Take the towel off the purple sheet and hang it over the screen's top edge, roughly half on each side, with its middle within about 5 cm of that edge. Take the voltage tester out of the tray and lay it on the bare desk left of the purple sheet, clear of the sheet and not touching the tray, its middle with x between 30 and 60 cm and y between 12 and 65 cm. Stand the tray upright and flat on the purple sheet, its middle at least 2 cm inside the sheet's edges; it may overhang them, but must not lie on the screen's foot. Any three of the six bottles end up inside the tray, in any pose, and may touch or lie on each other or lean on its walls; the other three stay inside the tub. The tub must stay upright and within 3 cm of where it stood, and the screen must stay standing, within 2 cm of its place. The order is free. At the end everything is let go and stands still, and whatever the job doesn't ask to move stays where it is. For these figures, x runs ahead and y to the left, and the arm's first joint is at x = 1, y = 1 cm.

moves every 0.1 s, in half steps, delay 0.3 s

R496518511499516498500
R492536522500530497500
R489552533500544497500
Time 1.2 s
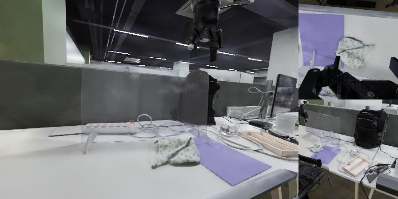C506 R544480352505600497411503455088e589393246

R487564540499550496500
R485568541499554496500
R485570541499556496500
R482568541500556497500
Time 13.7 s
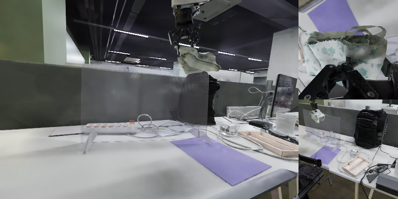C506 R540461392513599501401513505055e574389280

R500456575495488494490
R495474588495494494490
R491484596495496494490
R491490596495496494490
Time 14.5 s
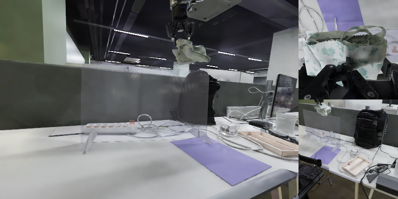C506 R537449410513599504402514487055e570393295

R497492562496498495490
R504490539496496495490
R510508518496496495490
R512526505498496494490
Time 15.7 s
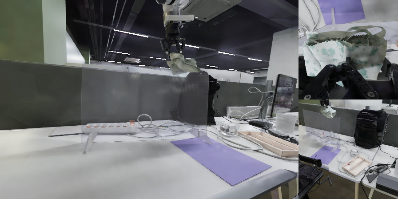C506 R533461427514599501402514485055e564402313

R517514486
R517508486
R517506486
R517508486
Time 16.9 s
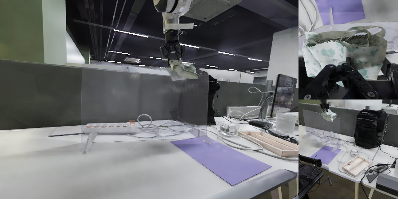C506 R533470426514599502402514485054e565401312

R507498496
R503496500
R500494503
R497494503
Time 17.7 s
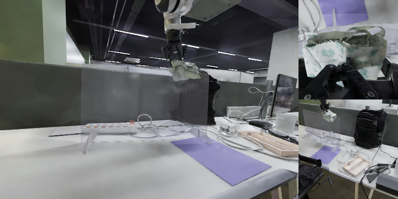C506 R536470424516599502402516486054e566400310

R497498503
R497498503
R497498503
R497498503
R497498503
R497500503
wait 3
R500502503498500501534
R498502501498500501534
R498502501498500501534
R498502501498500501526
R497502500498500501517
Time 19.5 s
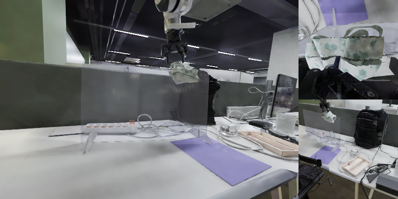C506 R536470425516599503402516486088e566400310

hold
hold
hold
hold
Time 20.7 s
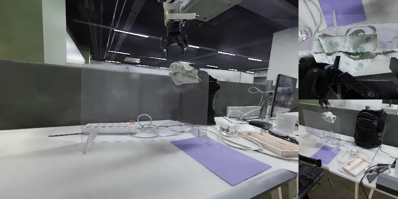C506 R535458423515599502402515486088e566400310

R601484462
R577496461
R577506461
R580512464
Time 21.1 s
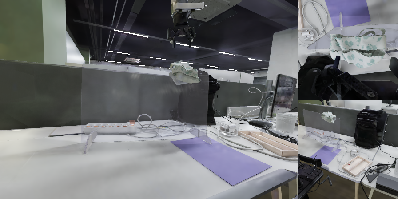C506 R545448422515599502402515486088e568398308

R592518467
R572516474
R573524478504488502500
R574530482504480502500
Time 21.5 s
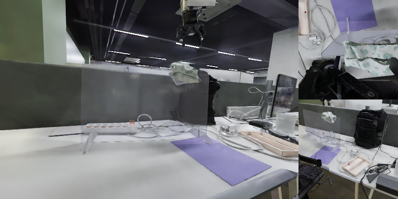C506 R558448418516599500402516486088e572395303

R580542490503466503494
R586548496501456504494
R583558503501448504492
R579562507501444504500
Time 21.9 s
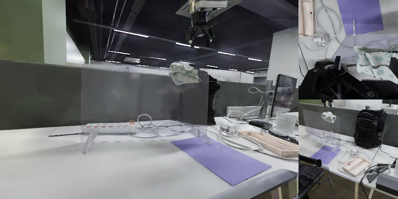C506 R568450417516599500403515481087e574394300

R554548502503460503500
R549550506503460503500
R550554513503456503500
R542546512504464505500
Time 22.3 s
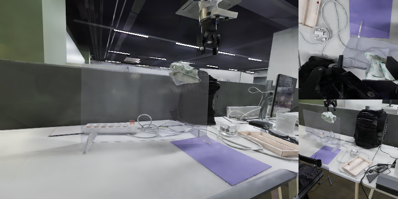C506 R581459419513599501411512456079e577393299

R551554517503462503491
R555560522501458504491
R545550520503464503494
R550556523503462503500
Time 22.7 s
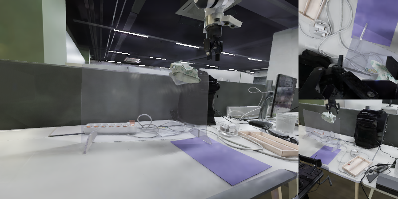C506 R587464421511599502419511442077e578394299

R556560526503456503500
R544548521503464503500
R550554523501462502493
R556558526501458502493
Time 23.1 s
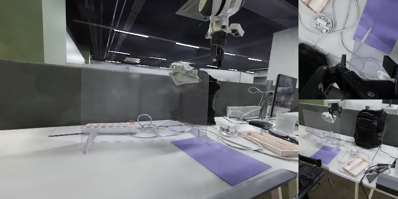C506 R594471424509600502432508427069e580395302

R545548522503464500494
R552552527503462503500
R555556532503456503500
R546542530503464503500
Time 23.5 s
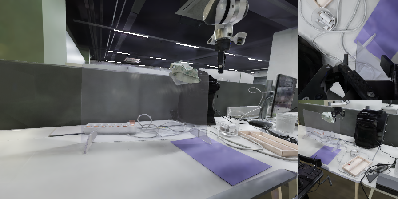C506 R601479426507600502447505416062e581397306

R554548533503462500492
R558552538503458500492
R547542534503464500494
R552548537501462502500
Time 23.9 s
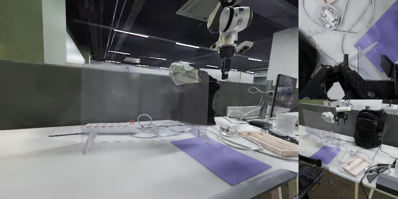C506 R608486428504600501463503407061e584399311

R555552540501456502500
R544542537504464502500
R546550540504460502492
R549556540503456503492
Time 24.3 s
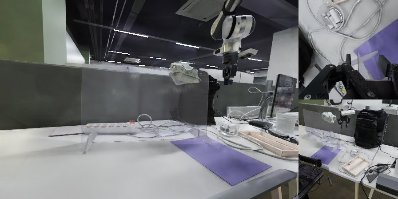C506 R616493431503600500481501402054e586402316

R538544536503464500494
R541554539503462500500
R542562541501456502500
R530548535504464502500
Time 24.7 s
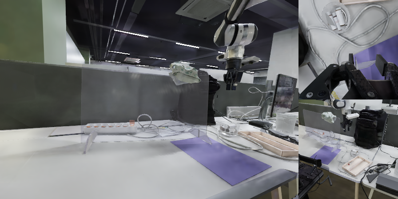C506 R622501434501600499501499400046e590407321

R534558537504470502494
R535564539504472502494
R528554537504478499500
R526564538504486499500
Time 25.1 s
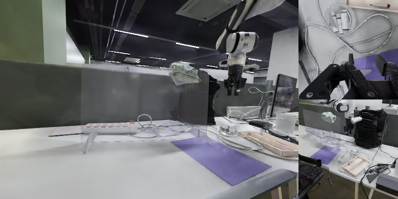C506 R628509437500600498519498402045e593412327

R525574539506492498500
R526584541506496498500
R522568536506496498500
R518568534504496499500
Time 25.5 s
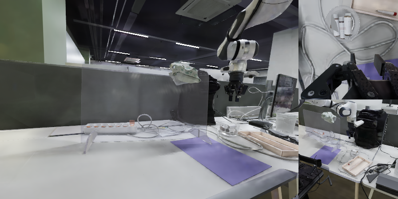C506 R632518439499600497528498404040e596418331

R515562534507496499500
R511560532507498499500
R510554531507498499500
R509546526506498498500
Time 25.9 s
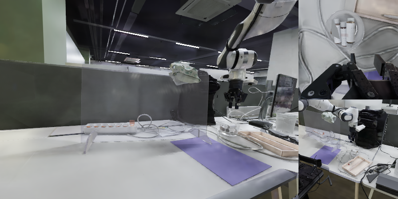C506 R635530442499600497529497404040e598425336

R506536526506498498500
R505530525506496498500
R505524522506496498500
R504522520506498498500
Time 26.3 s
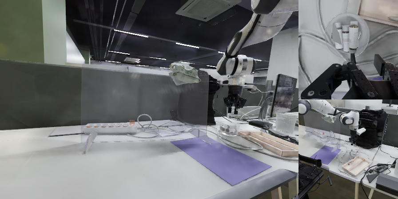C506 R636537444499600497529497404040e600430339

R505520519506498498500
R505520519506498498500
R504518517506498498500
R504512517506498498500
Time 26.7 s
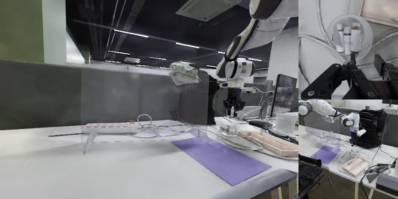C506 R636541445499600497529497404040e600433340

R503508516506498498500
R502504514506498498500
R502502514506498498500
R502500514506498498500
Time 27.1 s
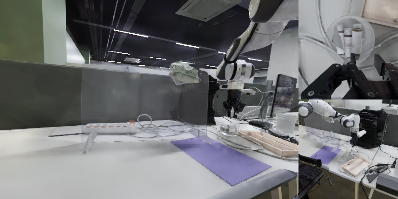C506 R636543446499600497529497404040e600434341

R503502513506498498500
R501502510
R501502504
hold
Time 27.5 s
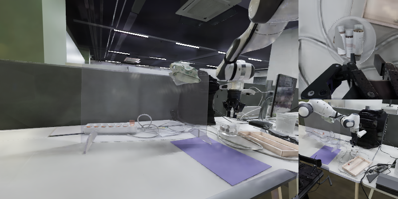C506 R636543447500600498529498404040e600435341

hold
hold
hold
R502524496
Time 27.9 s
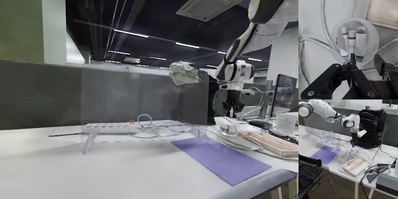C506 R637543448500600500529500404040e600435342

R503546497
R506564498
R506568498
R507550499
R507526502
R507506505
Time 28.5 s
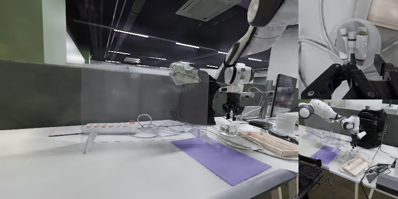C506 R637549448500600500530500405040e601437342

R505496506
R504494507
R502496506
R503498503
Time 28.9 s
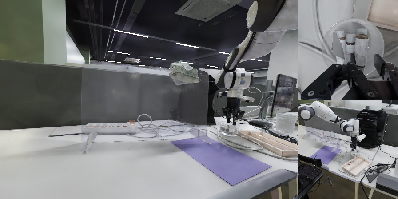C506 R637555447501600500530499404040e601440344

R501510502
R501522502
R500528500
R501526502
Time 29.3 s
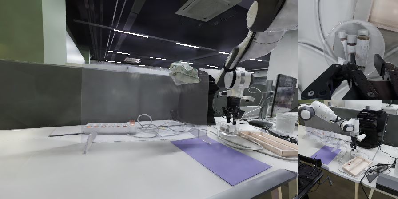C506 R638554448501600500530500404040e601440344

R501522504
R501520504
R501520504
R501522502
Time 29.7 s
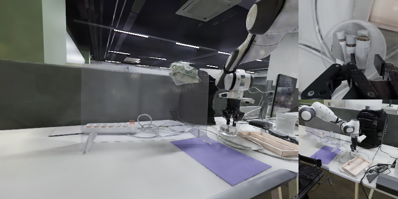C506 R637557447500600499530499404040e602442344

R501522502
R501518502
R501512502
R503506500
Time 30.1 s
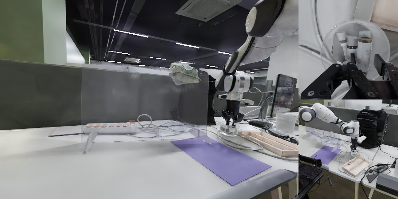C506 R637560447500600500530500405040e602444345

hold
R501502502500500500460
R501502502500500500460
R501502502500500500463
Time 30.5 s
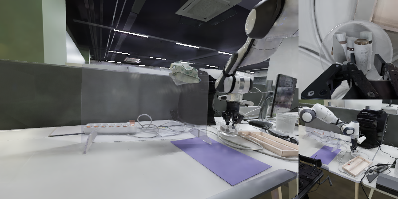C506 R637561447500600500530500404040e602445345

R500504497498500501473
R500504497498500501477
R500504497498500501478
R502504496498500501478
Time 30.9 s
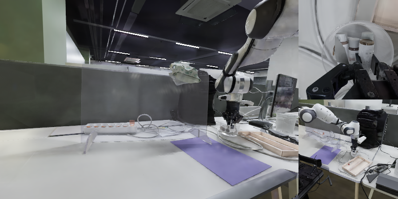C506 R638561448500600500530500404023e602445345

R499504496
R499504496
R499504496
R499504496
R499504496
R499504496
R499504496
R499504496
R499504496
R499504496
R499504496
R499504496
R499484496
R499464496
R499444496
R499422496
R503414495500506500490
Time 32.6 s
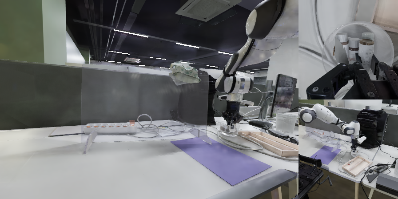C506 R638561448500600500530500404022e603445345

R509412492500512500490
R515430487499528498490
R518446485499542498490
R521464482499552498490
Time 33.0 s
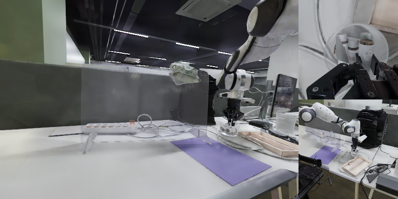C506 R639554448499600500529500404022e603443344

R524472482500556500490
R526474481500560500490
R527476483502560499490
R527478483502560499490
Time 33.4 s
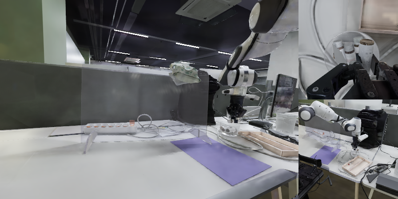C506 R643551447500600499512499401022e603441343

R527480483502560499490
R527480483500562500490
R527482483500562500490
R528484484500562500490
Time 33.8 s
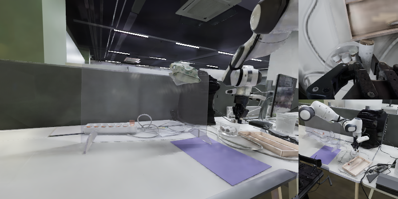C506 R648551445500600499485499401022e604441343

R528484487502562499490
R528484487500562497490
R529484488500560497490
R529484491500560497490
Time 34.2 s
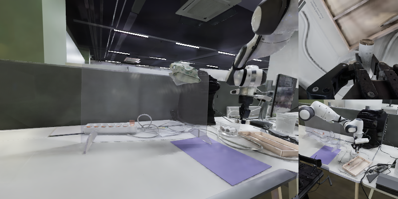C506 R653551443499600499458499409022e605441343

R529484491502560499490
R527486495502562499490
R526488497500562497490
R524492498500560497490
